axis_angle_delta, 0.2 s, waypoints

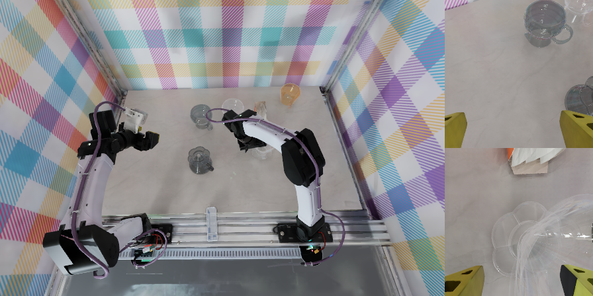R 359 -139 68, 25 -40 -88, -4 -92 40, 57. L 328 285 221, 69 -32 -65, -42 -91 0, 70. Camera -108 1 854, 50 1 -87, -1 -100 -1

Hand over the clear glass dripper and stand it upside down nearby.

right position: 0.3 0.1 0.1; rotation: 0.71 -0.57 0.40 0.8; gripper: 1.8
left position: 0.0 0.0 0.0; rotation: -0.97 0.21 -0.12 0.1; gripper: 7.0
